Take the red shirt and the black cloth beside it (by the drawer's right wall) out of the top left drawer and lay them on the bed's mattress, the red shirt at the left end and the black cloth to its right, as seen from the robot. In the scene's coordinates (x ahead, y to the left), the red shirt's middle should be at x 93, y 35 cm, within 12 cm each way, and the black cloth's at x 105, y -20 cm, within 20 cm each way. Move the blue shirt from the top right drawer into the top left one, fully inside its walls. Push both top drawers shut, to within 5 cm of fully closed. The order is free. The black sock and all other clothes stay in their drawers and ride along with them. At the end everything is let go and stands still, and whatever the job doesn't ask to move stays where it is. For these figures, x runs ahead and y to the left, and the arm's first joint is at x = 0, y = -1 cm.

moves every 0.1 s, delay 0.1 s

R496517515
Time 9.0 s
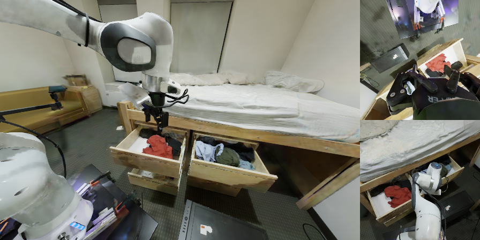C528 R476564344488599508429486569088e389486266

R492533531
R488551550501499498500
R486562563
R486567568501500497500
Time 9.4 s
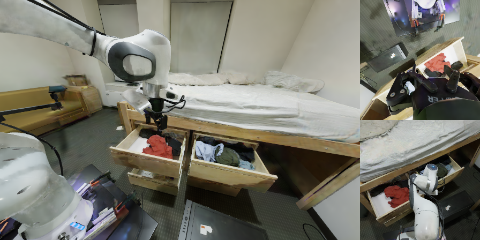C528 R474573352489599509428486568088e392484269

R487567569502500496500
R489565568502500496500
R490562567502500496500
R491561567503500496500
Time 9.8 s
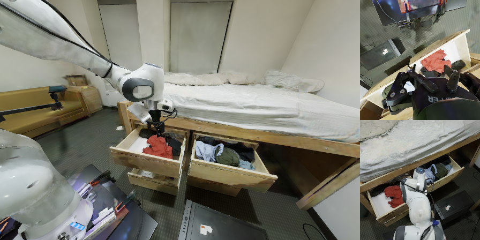C528 R469595374493599510427488567088e402482285

R491561568503500496500
R491562569503500496500
R492562571502500496500
R494561573502500496500
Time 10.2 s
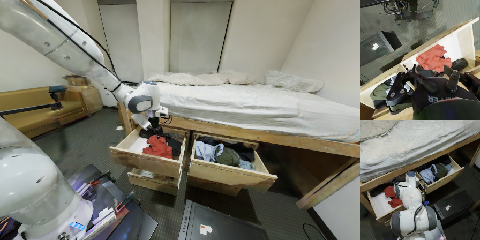C528 R465611390497599513425489566088e409482301

R494562575502500496500
R495563577503500496500
R494564577503501496500
R494564576503501496500
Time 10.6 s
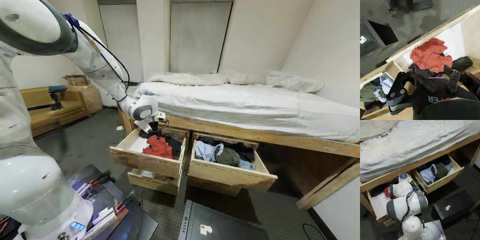C528 R460631411502599515424492564088e416491325

R494564575503500496500
R495557566503500497500
R497551558503500497500
R500534539502500497500
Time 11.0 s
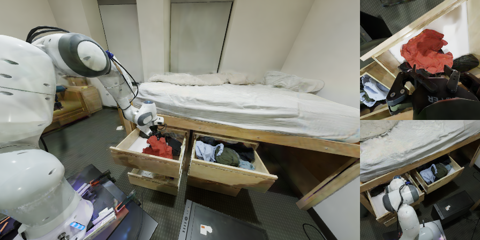C528 R457648429504599516423493564088e419503343

R502520523502500497500
R504507513
R505499508
R506496507
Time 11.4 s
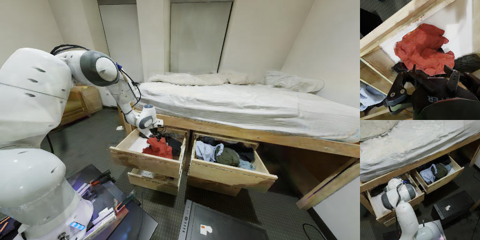C528 R456654433505598517423493563088e420509349

R505495506
R504497504
R501499502
R500500501
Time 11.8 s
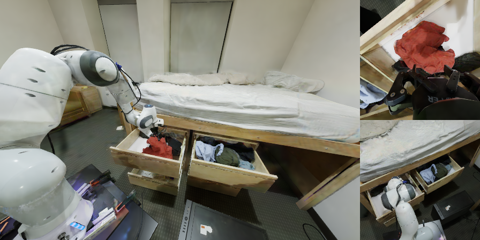C528 R457653434507598518423494564088e420509349

hold
hold
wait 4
R502522504
R505544508
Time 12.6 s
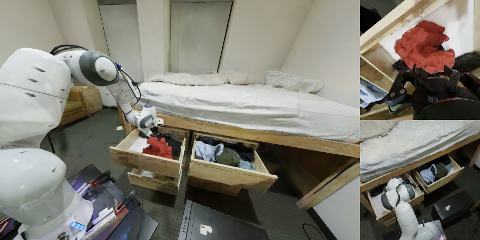C528 R457653434507598518423494564088e420510350

R507565512500501500500
R508579515501502501500
R506573515
R504561515501502502500
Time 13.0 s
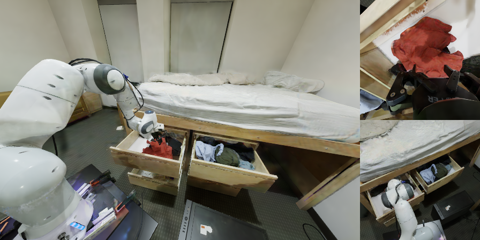C528 R459672435508598517423496564088e422521358

R503547514502502502500
R502536515502502502500
R501532514502502502500
R501532513502502503500
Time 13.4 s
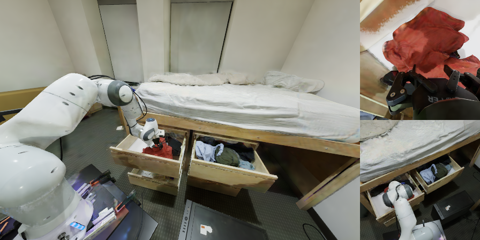C528 R460684437509598517423496564088e424533363

R501534512502502503500
R501535511502502502500
R501529508502501502500
R499522506
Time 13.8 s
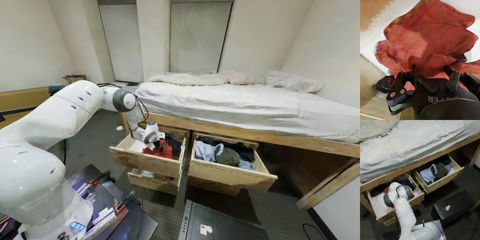C528 R460693439509598517424496564088e426541366

R499514505501501503460
R499507505501501503460
R499503505501502503460
R498501504501501503460
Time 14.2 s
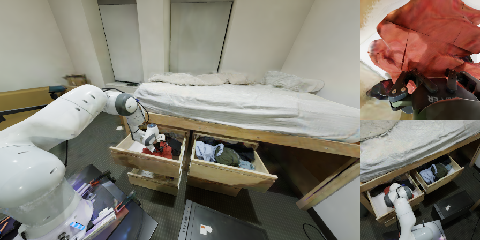C528 R461698439509598517424496564068e426546367

R497501503501501503460
R496501502501501503460
R497501502501501503460
R499501501500501502460
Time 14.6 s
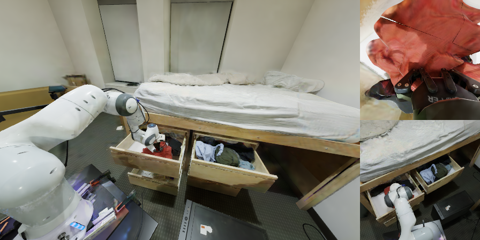C528 R460698440508598518424495565032e427546367

R500501500500501502469
R500501500500500501478
R499501500499500501487
R499501500499499500488
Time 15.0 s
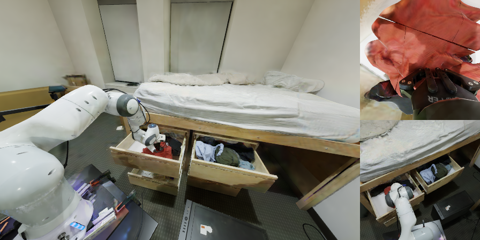C528 R460698440507598518425493566013e428546366

R499501500499499500488
R499500499
R497481499
R495461498
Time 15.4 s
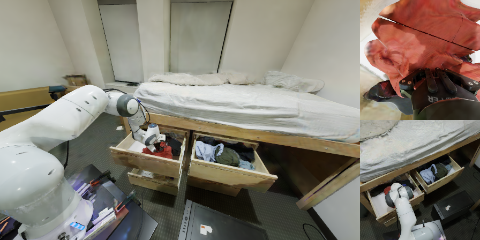C528 R460698440507598518425493565013e428545366

R489440501
R484423502499499500490
R477416503498497500490
R472417503498497500490
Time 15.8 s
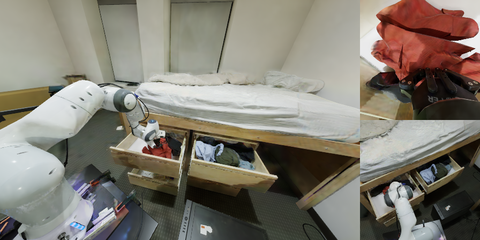C528 R458686445506598520424492564012e425538365

R469422502498496499490
R468427500498496499490
R469430496497497499490
R471431492497497499490
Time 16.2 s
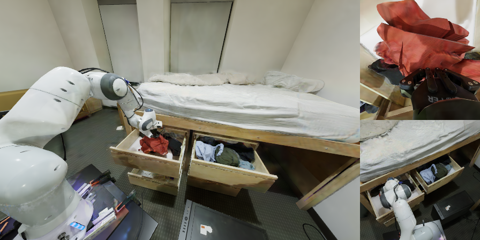C528 R448664452504598520419491558012e418522360

R474430483498497498490
R477429474498497498490
R482430457498499498490
R485430443497500498490
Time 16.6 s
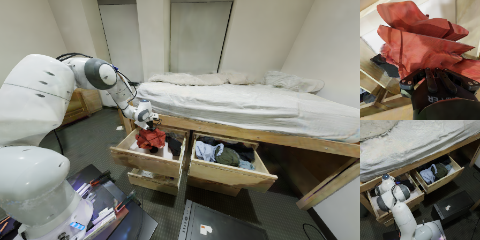C528 R440648453502598519417491554012e413512354

R490436436498501498490
R492441434498501498490
R495456449499502498490
R498469465500502498490
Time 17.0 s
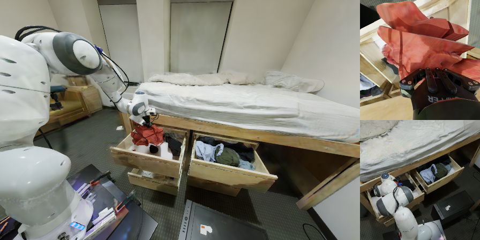C528 R437631440502598518416492553011e410499341

R499482477500502498490
R500490484500502498490
R501493487500502498490
R501493489500502498490
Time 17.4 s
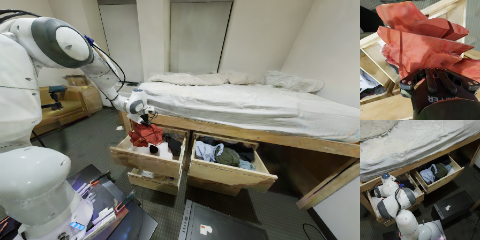C528 R436628437502598518416492553011e409495336

R501492490500502498490
R501492490500502498490
R501492491
R500493493
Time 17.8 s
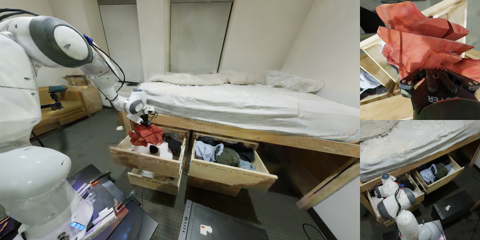C528 R437628436503598518416493554011e409494335

R500495496
R500498498
hold
R501502502
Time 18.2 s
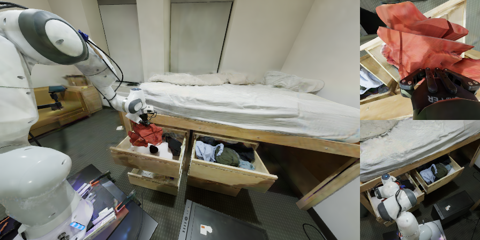C528 R437626434504598518417493555011e408493333

R501502503
R501502503
R501502503
R501502503
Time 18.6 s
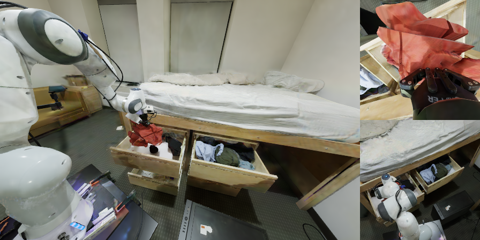C528 R437626434504598518417493555011e408493332

R501502503
R501502503
R501502503
R501502503
R500477500
R499452498501500499490
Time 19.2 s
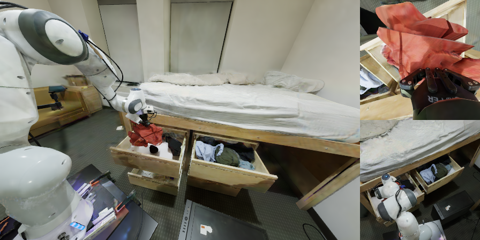C528 R437626434504598518417493555011e408492332

R499422495502500499490
R496400489
R495388486502500501490
R495386484502500500490
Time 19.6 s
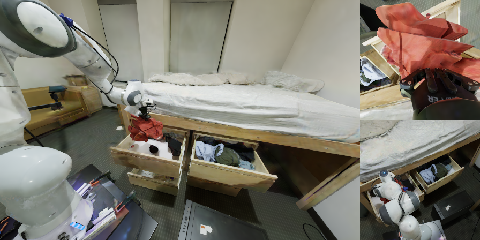C528 R437604436506597522416493554011e407487320

R495390485503499500490
R494395487503498499490
R494400491504496498490
R494402495504495497490
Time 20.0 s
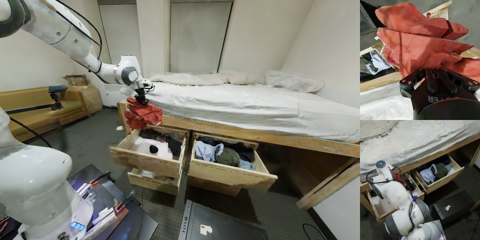C528 R437575434507596527416491553011e405482305

R494402498504493496490
R494402500505491495490
R494402502505490495490
R494402502505489494490
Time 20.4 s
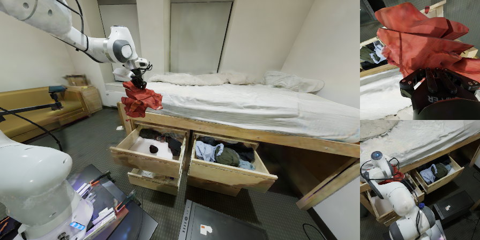C528 R437542435510593536412491547011e404481295

R494402504505489494490
R495402506505489494490
R495403514506489493490
R495404521507489493490
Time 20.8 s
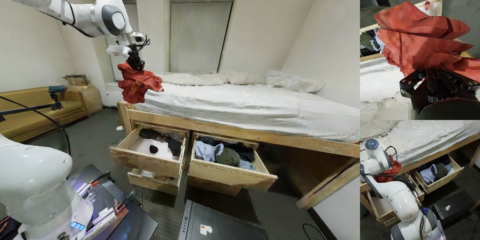C528 R436512437512589545408493539011e404481293

R495411535508488492490
R496417549509488492490
R497432568511489492490
R498445584513489493490
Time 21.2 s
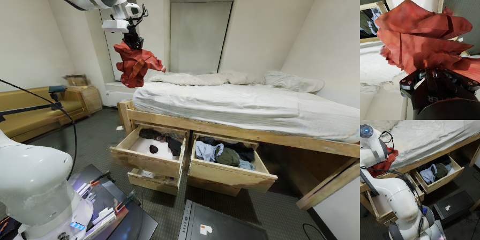C528 R436488444515582555405496531011e404482299

R498466599515490494490
R500481609517491494490
R502495613519492494490
R503502612520493494490
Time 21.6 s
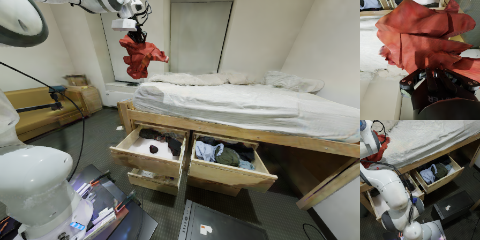C528 R436478469516571568403499524011e406486318

R504505607520494495490
R504505602520495496490
R505513590518495497490
R506522580516495497490
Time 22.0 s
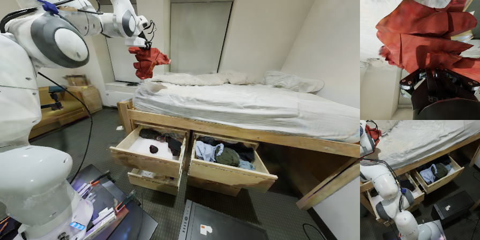C528 R437483498517557581402500521011e407497338

R506536563512496498490
R506544549508496499490
R504551536503496501490
R503553527500496501490
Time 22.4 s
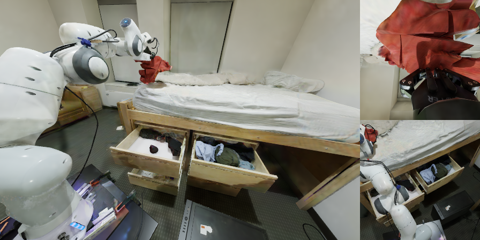C528 R438500518517549586402501519011e409510353

R502552521498497502490
R502553519497497502490
R501551518496497502490
R501550518496497502490
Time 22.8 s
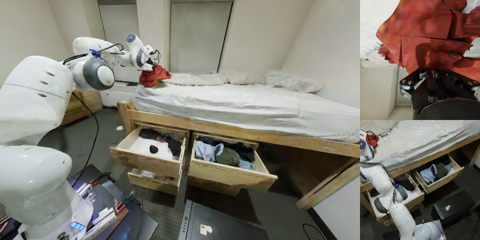C528 R438515523516552584402501518011e410516357

R501535514496497502490
R502521511497497502490
R503508506498497502540
R503502503498498503540
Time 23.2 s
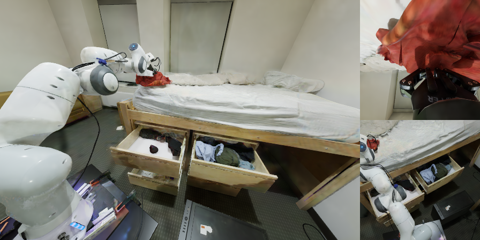C528 R437527527516555582402502517011e410522361

R503501501498498502540
R503502500498498503540
R503504500498498503540
R503505500498498503540
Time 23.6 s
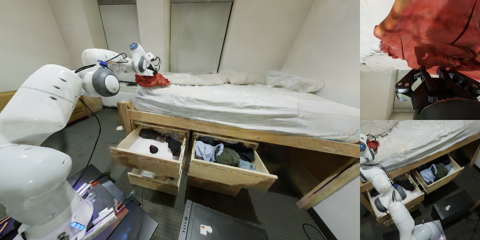C528 R437525527516555582402502517041e410524362

R503506500498498502540
R503505501499498502534
R501503501500498501526
R500502500500499500517
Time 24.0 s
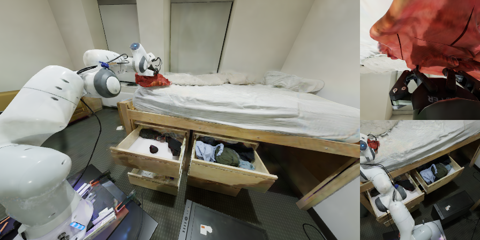C528 R438527527513556582401500516075e411524362

R500501500500499500509
hold
hold
hold
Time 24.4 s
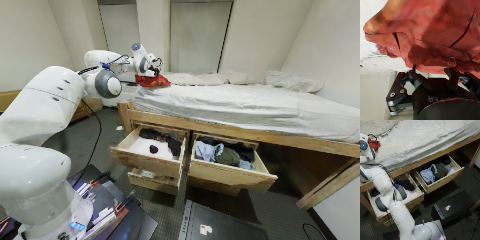C528 R438527528512556582401500515089e412525362

hold
R500486483497500499500
R500473466495499498500
R501455443490496496500
R502443422485495494500
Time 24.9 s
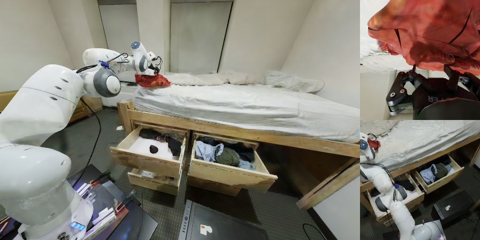C528 R438521524512556582401502514089e411519358

R506447405481493493500
R509457396479493492500
R518486391478493492500
R526510390477493492500
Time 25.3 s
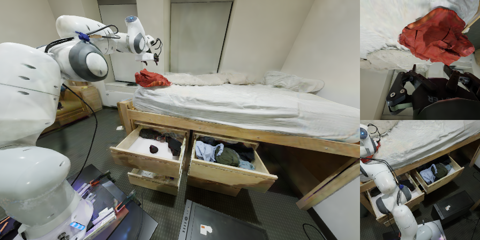C528 R442502501511568572401512505089e411502344

R533533393478494493500
R537544395479494494500
R537548397481495495500
R536546397482495496500
